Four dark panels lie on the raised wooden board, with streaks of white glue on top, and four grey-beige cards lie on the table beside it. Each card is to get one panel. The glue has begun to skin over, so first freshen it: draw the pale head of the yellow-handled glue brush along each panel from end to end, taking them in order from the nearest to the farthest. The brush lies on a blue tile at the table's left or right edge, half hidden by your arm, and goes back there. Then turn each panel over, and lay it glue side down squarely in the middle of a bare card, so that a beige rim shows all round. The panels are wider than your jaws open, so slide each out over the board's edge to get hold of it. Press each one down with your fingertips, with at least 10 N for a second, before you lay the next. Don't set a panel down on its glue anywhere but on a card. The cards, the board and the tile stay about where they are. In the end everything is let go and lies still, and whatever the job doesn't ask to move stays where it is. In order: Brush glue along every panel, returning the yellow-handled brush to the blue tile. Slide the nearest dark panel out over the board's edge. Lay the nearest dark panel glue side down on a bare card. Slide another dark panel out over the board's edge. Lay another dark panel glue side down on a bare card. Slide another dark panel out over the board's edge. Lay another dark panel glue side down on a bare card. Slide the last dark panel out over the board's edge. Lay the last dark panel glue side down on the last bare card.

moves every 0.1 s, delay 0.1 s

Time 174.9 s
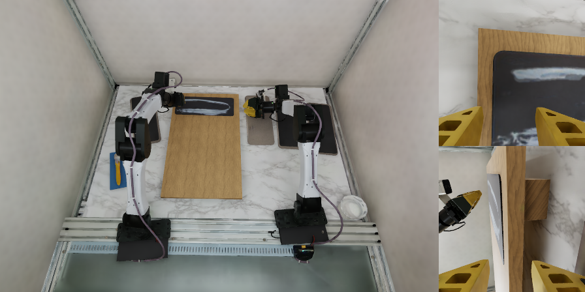C561 R529735434404524512524597501033 L452726441522580556597477494040

L499508499
L499508499
L499507499
L499504499
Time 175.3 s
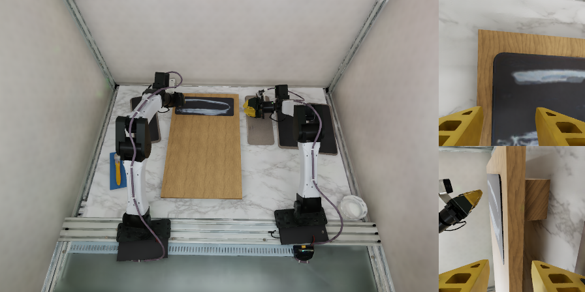C561 R529735434404524512524597501033 L452727441522580556597477494040

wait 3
L500496500501500501500
L499494501502500501500
L498493501503500501500
L498491500505500500500
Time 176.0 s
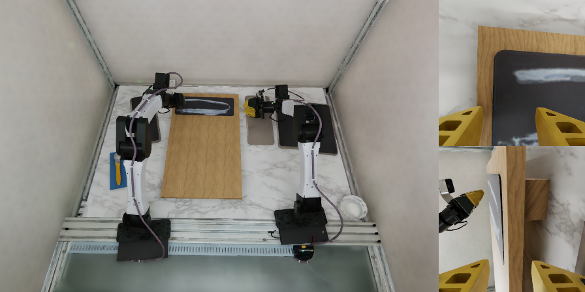C561 R529735434404524512524597501033 L452728441522580556597477494040

L497491499506499500500
L497488499507499500500
L497491498506500500500
L497497495504500500500
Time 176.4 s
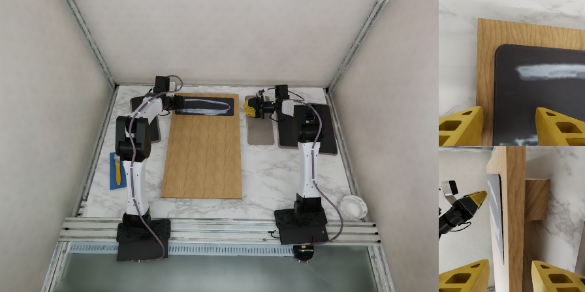C561 R529735434404524512524597501033 L452730440522579558597477494040

L498502493
L500506491500499501500
L503508491
L505509491497498501500
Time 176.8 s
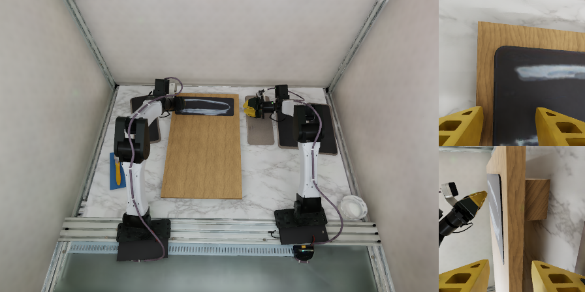C561 R529735434404524512524597501033 L452730440523576561597477493040

L507510491495498501500
L511510491495498502500
L515514489493499502500
L519517488492500501500
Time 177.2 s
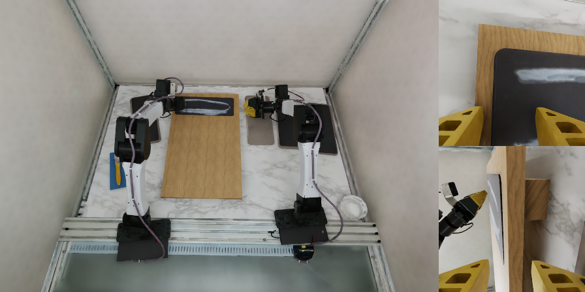C561 R529735434404524512524597501033 L452730441520575563597478495040

L521520487491500501500
L523523487490501500500
L527524486490502500500
L529525486490502500500
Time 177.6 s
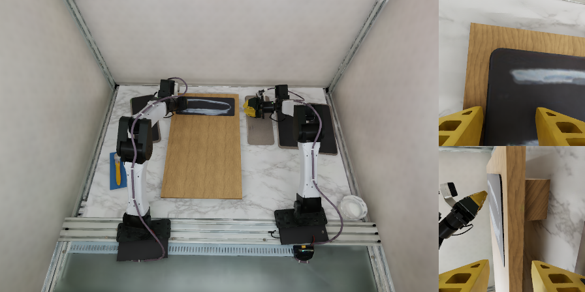C561 R529735434404524512524597501033 L455731441518575563598479497040

L528524485490502499500
L527524485489502500500
L526524484489502500500
L528524484489502499500
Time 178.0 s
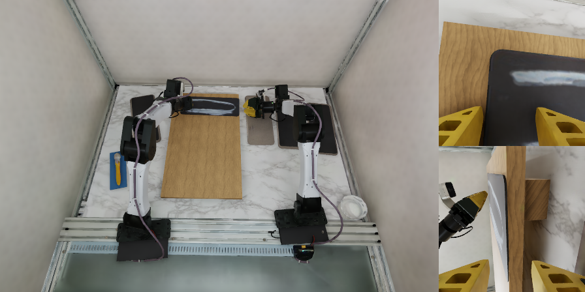C561 R529735434404524512524597501033 L461731441518575564598480497040

L526523483489502500500
L525523484489502500500
L522523484489502500500
L524522483490503500500
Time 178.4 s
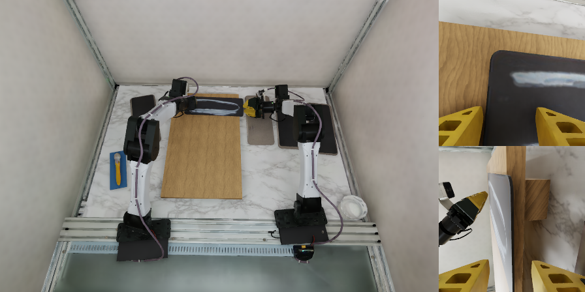C561 R529735434404524512524597501033 L466731441517575564598480498040

L517517483490504500500
L511513484490504499500
L504502487490505499500
L500492488491505499500
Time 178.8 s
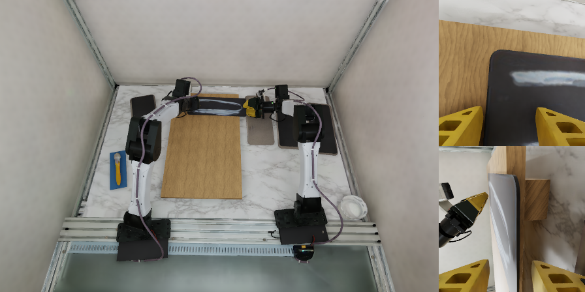C561 R529735434404524512524597501033 L468731441518576563598480497040

L495483492492505499500
L492474497495504499500
L490475502497503499500
L489481504498503500500
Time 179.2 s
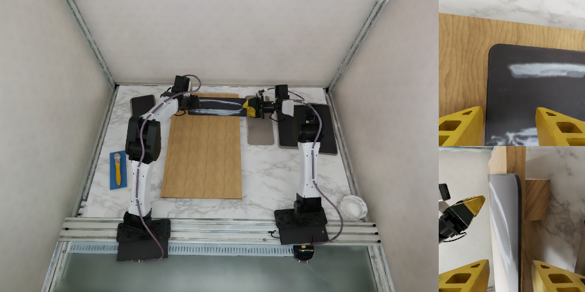C561 R529735434404524512524597501033 L468727439520579557597478496040

L492492502498503500500
L497500500498503501500
L500502499498503501500
L500500499498503501500
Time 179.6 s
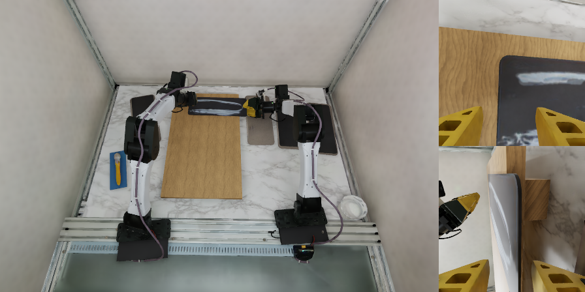C561 R529735434404524512524597501033 L466725440520580557597477496040

L500497500
L500494500
L501493501
L501492501
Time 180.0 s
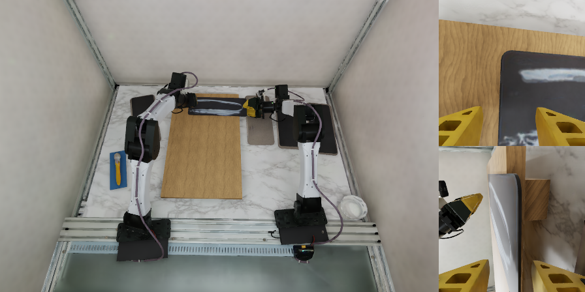C561 R529735434404524512524597501033 L466727440520581555597478497040

L500493501
L500497500
hold
hold
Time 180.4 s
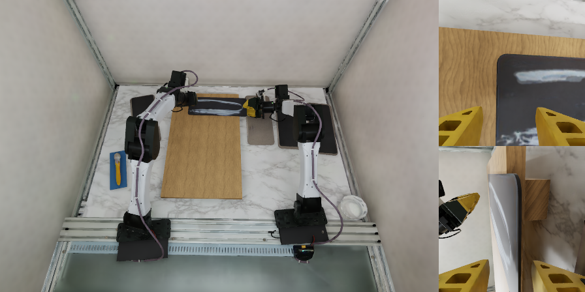C561 R529735434404524512524597501033 L466725440521580555597478494040

hold
hold
hold
hold
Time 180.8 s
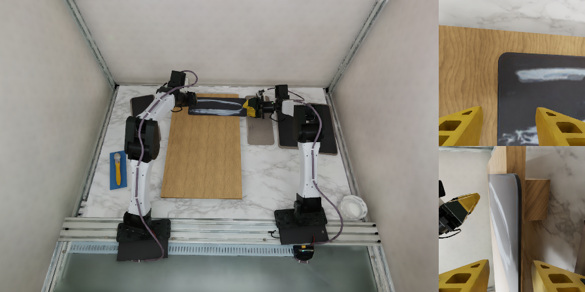C561 R529735434404524512524597501033 L466725440521581555597478494040

hold
R500500500 L496498501503498501500
R499499500 L491495501504497502500
R499494500501500500468 L484490496506496503500
R500489501501500500468 L477484491508494505500
R500477502502500500487 L468470484510493506500
R499467502503500499500 L463449484515491507500
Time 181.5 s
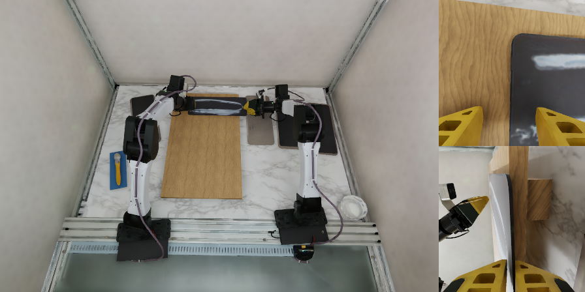C561 R529734434403523512523597501005 L463730436519583553598480496040

R499457502503501499500 L458443480518490508500
R499449501503501499500 L456446477519490508500
R498439501504502498497 L455457470518490509500
R497434501503502498497 L456466466517490509500
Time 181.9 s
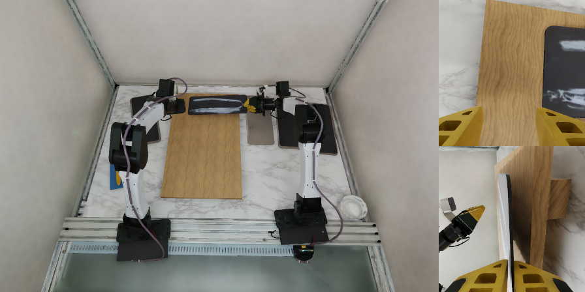C561 R529728434403522512523597501003 L451721427510579560599486502040

R497430502506503497500 L455472462516490510500
R497427503510505496500 L456473461517490510500
R499425500521507496500 L456473460517490510500
R501423497532510495499 L456473460517490510500
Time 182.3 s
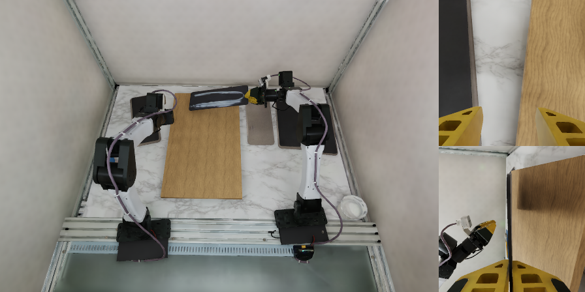C561 R528713435404524516525597506002 L439720412500575566599493509040

R506429488543514493499 L456474460516490509500
R509436485552517492499 L457476459516490509500
R513445483556519489499 L463478464514492508500
R515448484559520487499 L470479468512493507500
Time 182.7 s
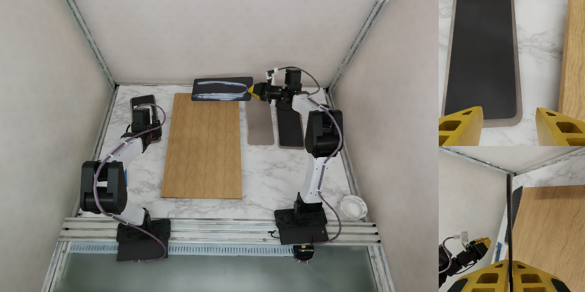C561 R531699430409524534535588531002 L427717397490569571599498516040

R517452483559520482499 L480480480510495505500
R518455482558521478499 L487484486508496504500
R519459481556523474499 L492487492507497503500
R520463479555524471499 L494491494506498503500
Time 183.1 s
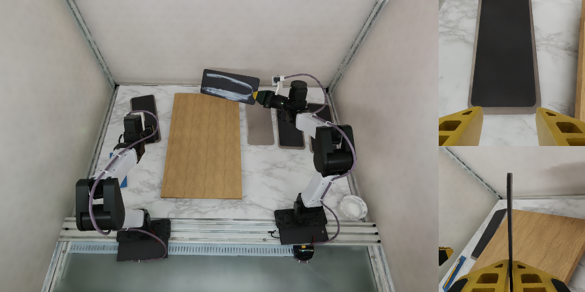C561 R535694422420519557555560558002 L421714391486566574598500519040

R522468479552525468499 L495491495506498502500
R524471478550525466499 L495490496506498502500
R527475480545526462499 L496489497506498502500
R528479480540526459499 L496489497506498502500
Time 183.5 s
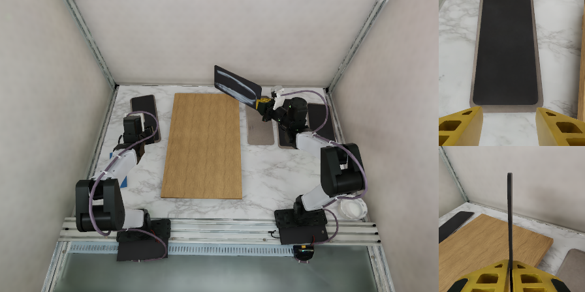C561 R539694413436516575577514562002 L421715390485566574598500519040

R529481481535527456499 L496489499506498502500
R531483481532527455499 L496493500504498502500
R531483481530527454499 L497497500
R531484481528527454499
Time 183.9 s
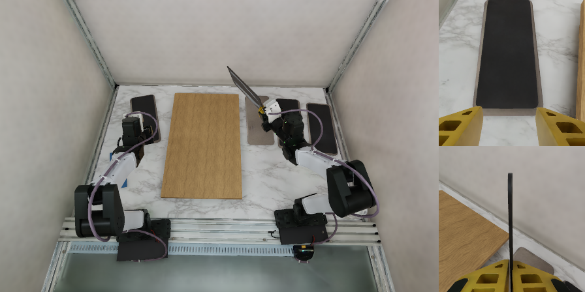C561 R544694406457516589581463546002 L420712390484562577598500520040

R528489484526523453499
R527492487524520453499
R527496491521516453499
R525498493519513453499
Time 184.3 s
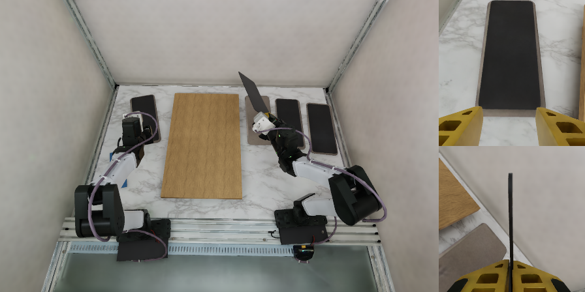C561 R548697400476516596556422527002 L420712390483561577598501521040

R523502496516511455499
R521505496514509458499
R518505496513507468499
R514504496512506477499
